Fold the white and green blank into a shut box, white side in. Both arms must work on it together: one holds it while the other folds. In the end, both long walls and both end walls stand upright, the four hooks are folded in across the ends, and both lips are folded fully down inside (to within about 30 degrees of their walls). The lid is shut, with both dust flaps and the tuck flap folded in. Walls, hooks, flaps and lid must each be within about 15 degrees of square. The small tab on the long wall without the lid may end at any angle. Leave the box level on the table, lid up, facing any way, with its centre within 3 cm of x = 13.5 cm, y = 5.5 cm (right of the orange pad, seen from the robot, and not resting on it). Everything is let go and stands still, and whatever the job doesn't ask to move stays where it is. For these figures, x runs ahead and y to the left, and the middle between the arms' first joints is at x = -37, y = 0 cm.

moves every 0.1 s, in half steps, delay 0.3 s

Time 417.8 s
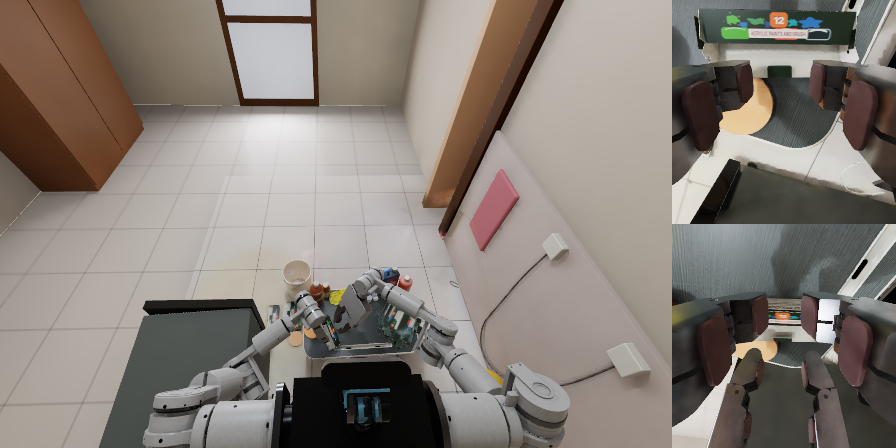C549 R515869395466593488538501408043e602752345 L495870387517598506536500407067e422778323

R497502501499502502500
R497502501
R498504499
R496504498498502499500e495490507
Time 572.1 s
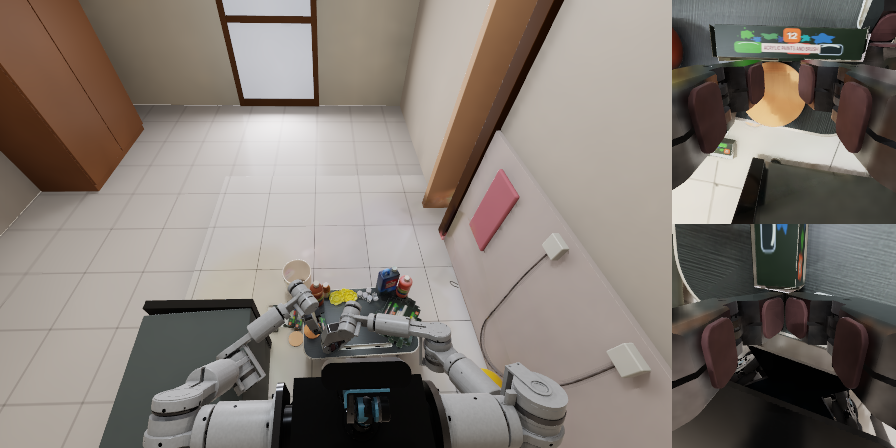C549 R504883371480598494595520524015e598756341 L488870396516599504524500403045e417772331

hold
hold
hold
hold
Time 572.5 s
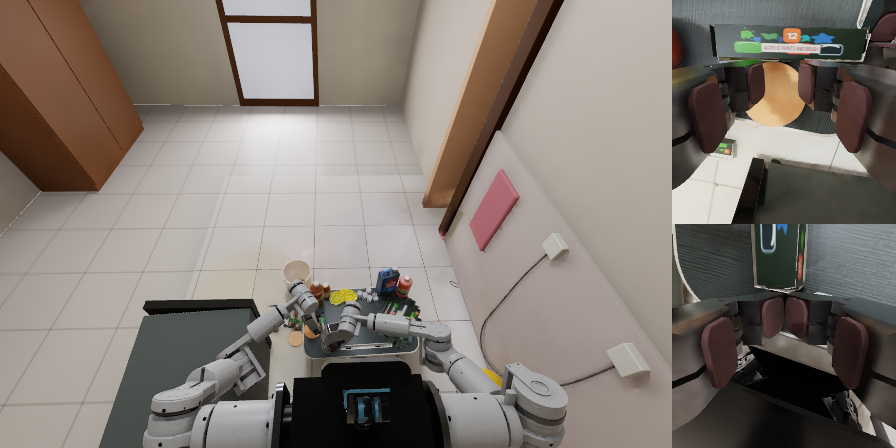C549 R504883371480598494595520524015e598756341 L488870396516599504524500403046e417772331

hold
hold
hold
hold
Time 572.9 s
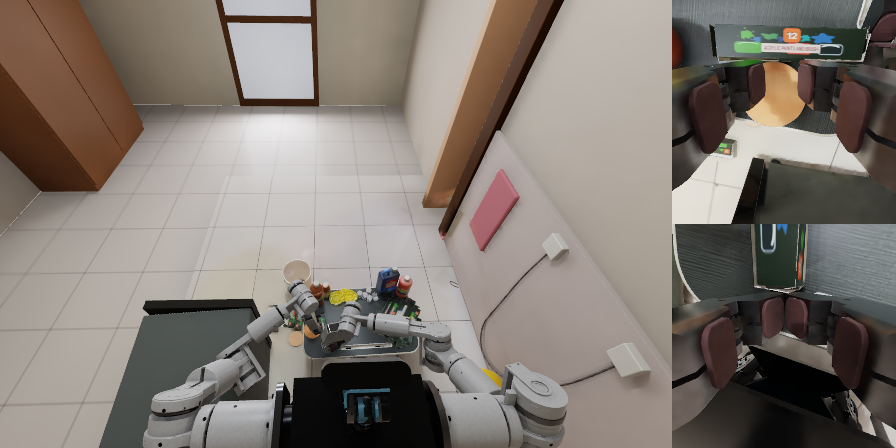C549 R504883371480598494595520524015e598756341 L488870396516599504524500403046e417772331

hold
hold
hold
hold
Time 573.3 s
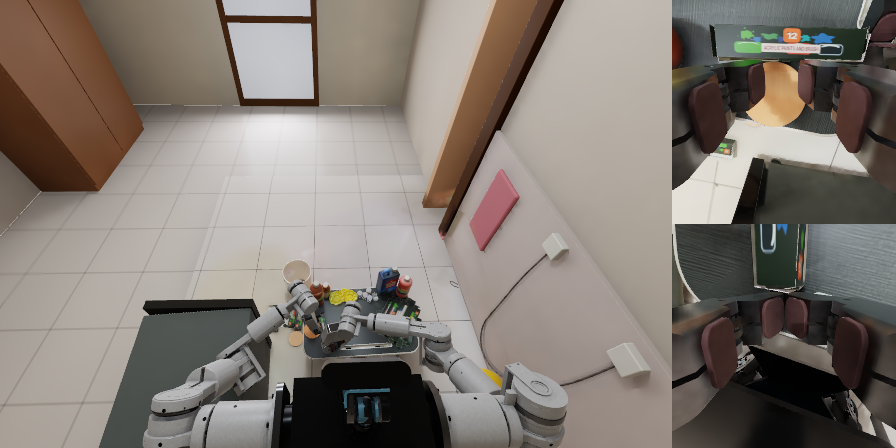C549 R504883371480598494595520524015e598756341 L488870396516599504524500403045e417772331

hold
hold
hold
hold
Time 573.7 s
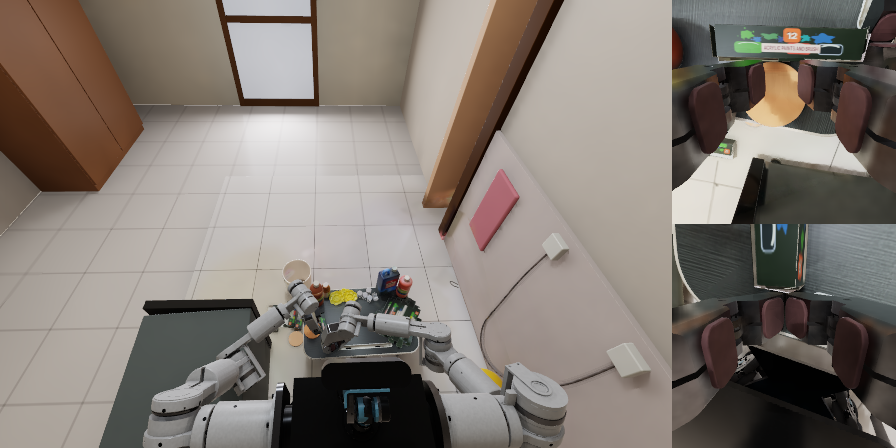C549 R504883371480598494595520524015e598756341 L488870396516599504524500403045e417772331

hold
hold
hold
hold
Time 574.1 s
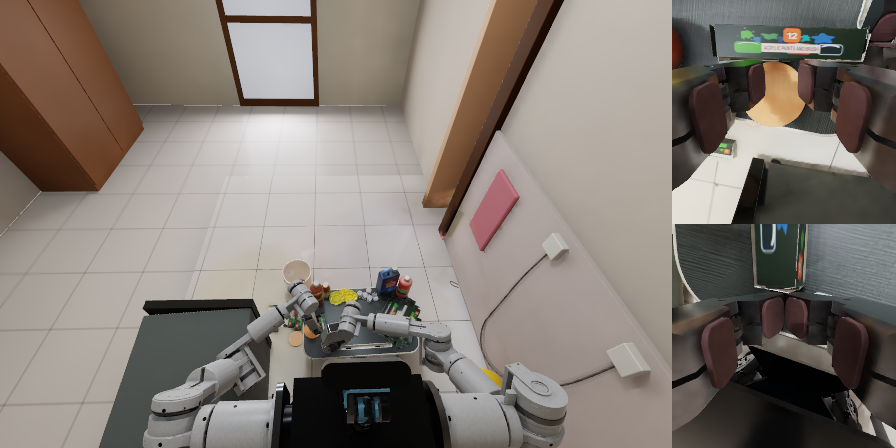C549 R504883371480598494595520524015e598756341 L488870396516599504524500403044e417772331

hold
hold
hold
hold
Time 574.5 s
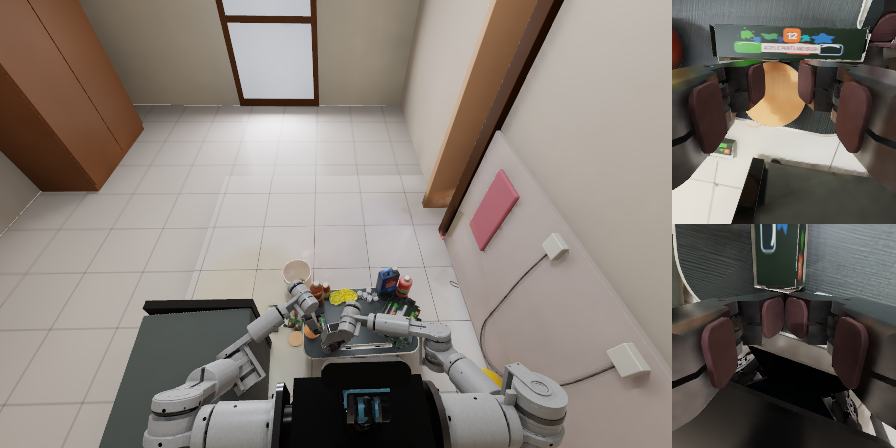C549 R504883371480598494595520524015e598756341 L488870396516599504524500403043e417772331

hold
hold
hold
hold
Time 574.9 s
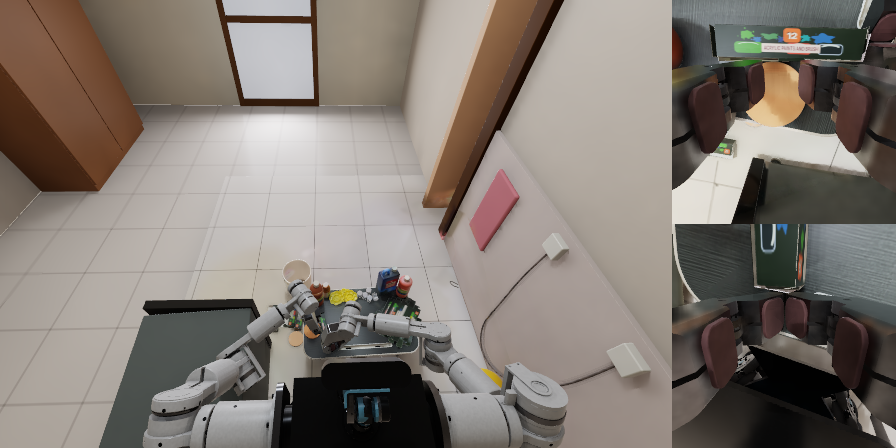C549 R504883371480598494595520524015e598756341 L488870396516599504524500403043e417772331

hold
hold
hold
hold
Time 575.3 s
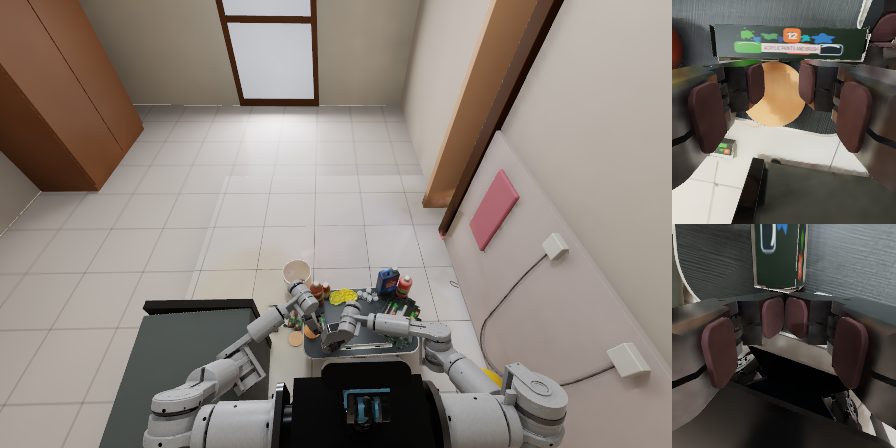C549 R504883371480598494595520524015e598756341 L488870396516599504524500403043e417772331

hold
hold
hold
hold
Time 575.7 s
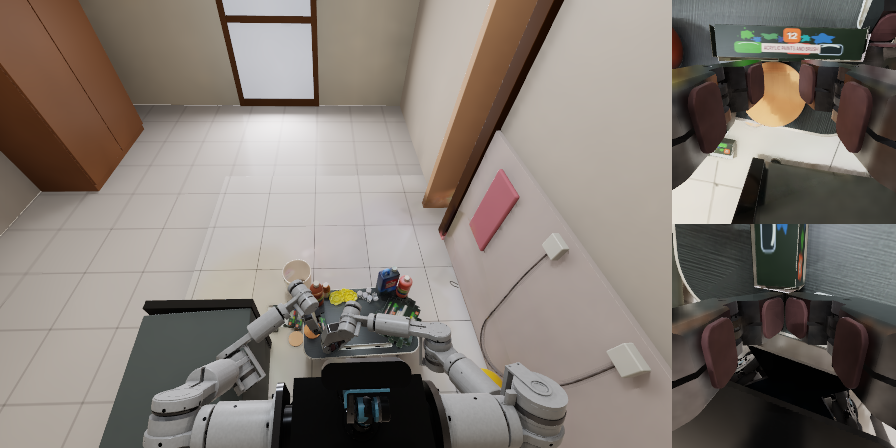C549 R504883371480598494595520524015e598756341 L488870396516599504524500403043e417772331

hold
hold
hold
hold
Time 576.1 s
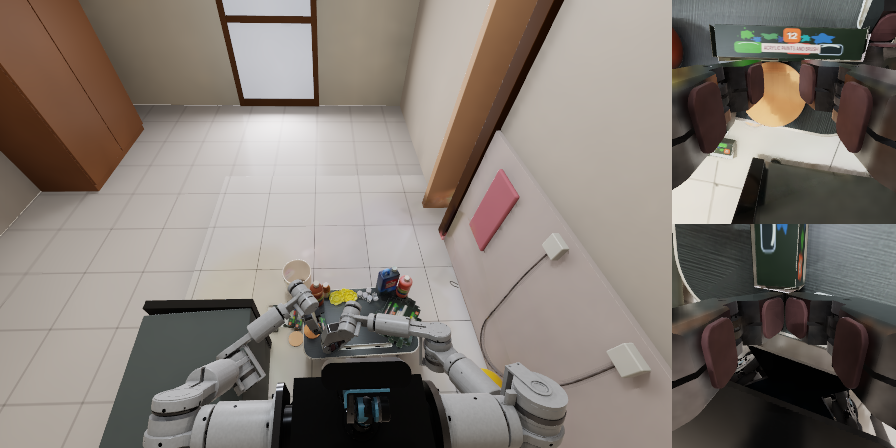C549 R504883371480598494595520524015e598756341 L488870396516599504524500403043e417772331

hold
hold
hold
hold
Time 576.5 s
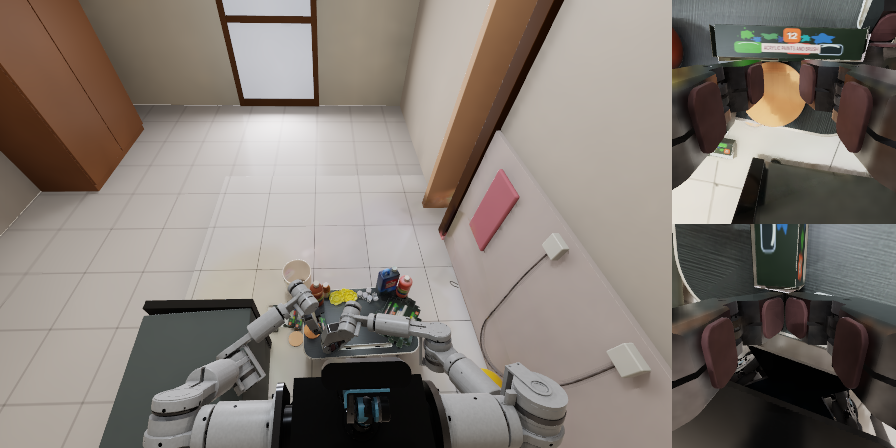C549 R504883371480598494595520524015e598756341 L488870396516599504524500403043e417772331

hold
hold
hold
hold
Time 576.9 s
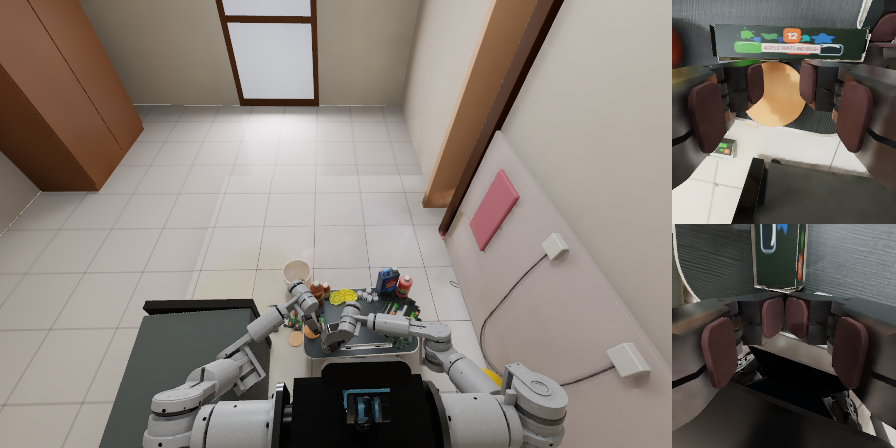C549 R504883371480598494595520524015e598756341 L488870396516599504524500403044e417772331

hold
hold
hold
hold
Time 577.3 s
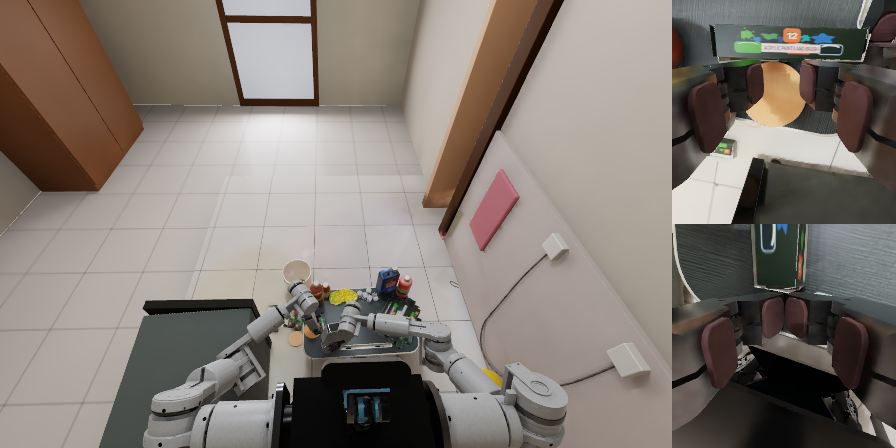C549 R504883371480598494595520524015e598756341 L488870396516599504524500403044e417772331

hold
hold
hold
hold
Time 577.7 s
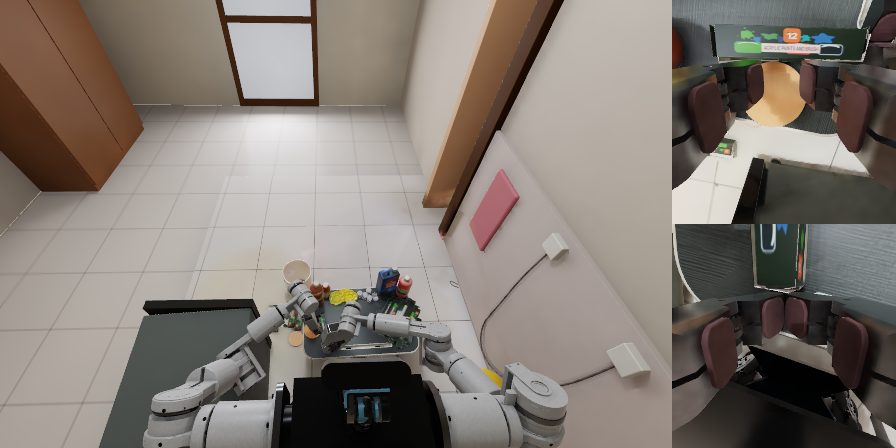C549 R504883371480598494595520524015e598756341 L488870396516599504524500403046e417772331

hold
hold
R505500489
R506498476
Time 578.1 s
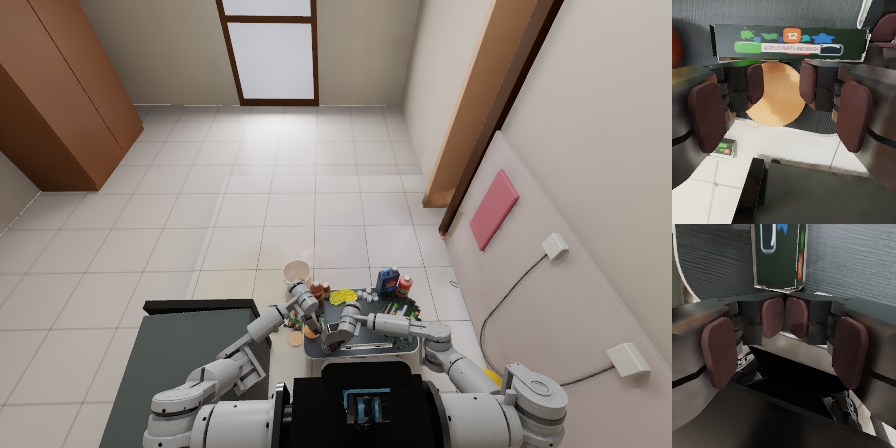C549 R504883371480598494595520524015e598756341 L488870396516599504524500403046e417772331

R504500484
R509492493
R516480498
R516476498
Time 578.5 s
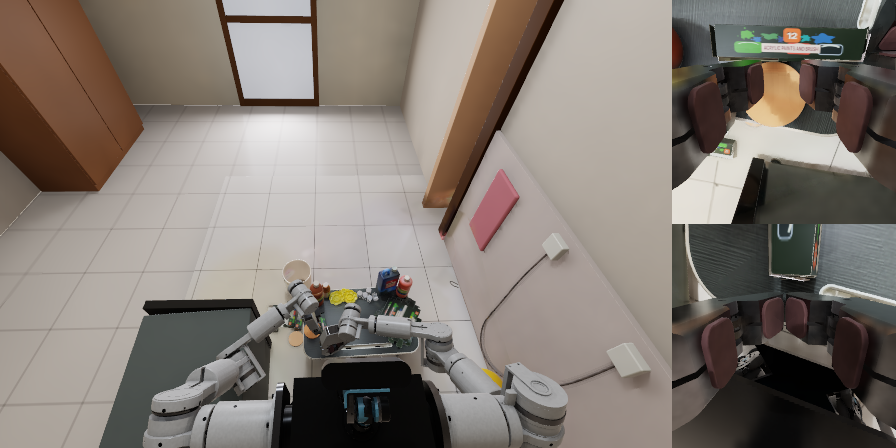C549 R503882368479598494594522525015e600756342 L488870396516599504524500403046e417772331

R516476498
R516478498499500502500
R516478498
R518480503499500502519e527510498 L497502497498500504495
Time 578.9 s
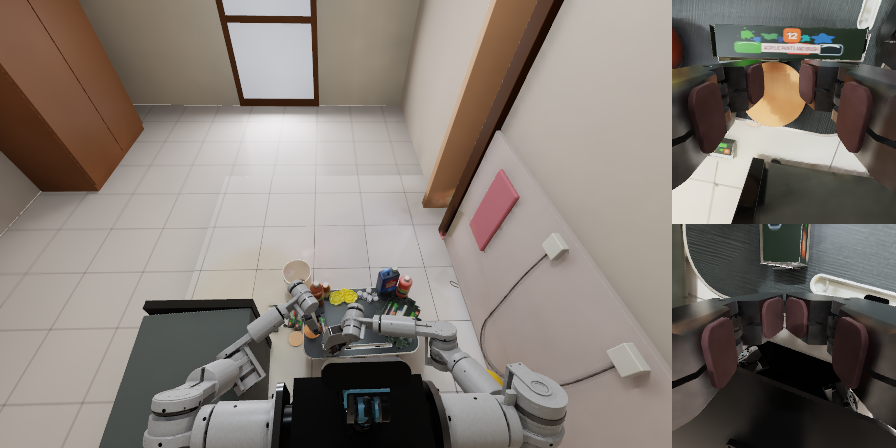C549 R506878366480598494594521525015e604756343 L488870396516599504524500403046e417772331

R519482506501500503519e526512496 L494506493
R517482505501500503506 L494506493498500504505
R522484505 L494506493
R521482507 L494506493501500503500
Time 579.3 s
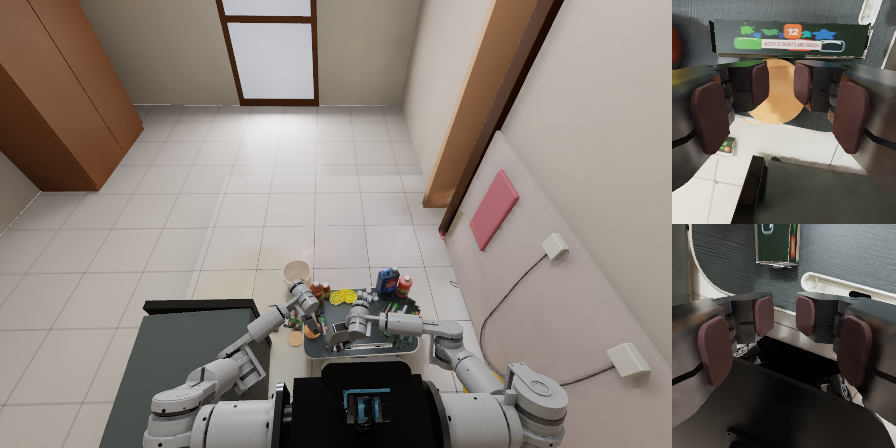C549 R510873368478597495594523526035e610756344 L487870395515599503524500403041e418772331

R519484506 L492506492
R520486509499500502524 L499508493
R521484511499500502522e521512492 L500512496
R521484511499500502506e517514490 L500514496
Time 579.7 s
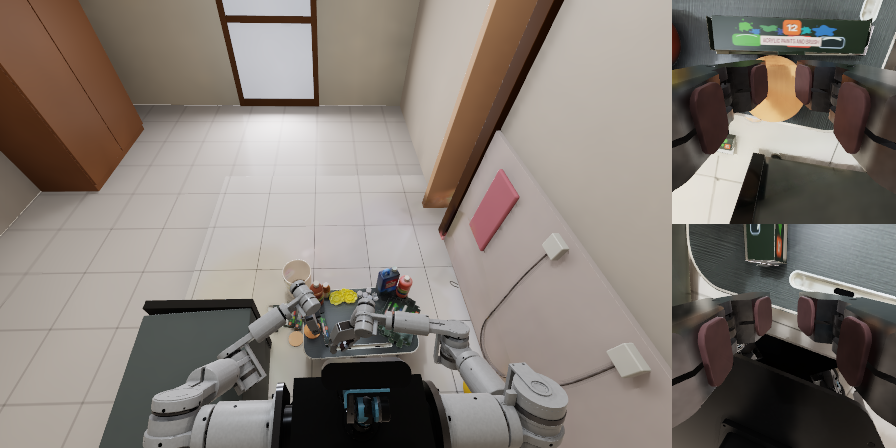C549 R514870368478597494594523526035e615757344 L487871395513599504524500403040e418772331

R518486508 L500512496
R522486509 L500512496
R517488507 L501510498
R516488509499500502523 L501510498e512502498
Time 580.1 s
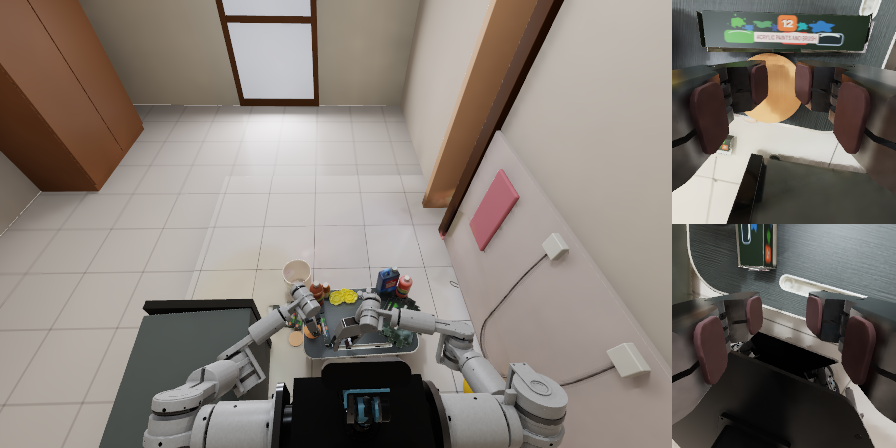C549 R519866371476597494593525526056e620758344 L487873394513599504524500403040e418773330

R520486509499500502525 L500512500
R521486511499502502507e517510492 L503512499
R520486509e513512490 L500512500
R516488504 L501510498
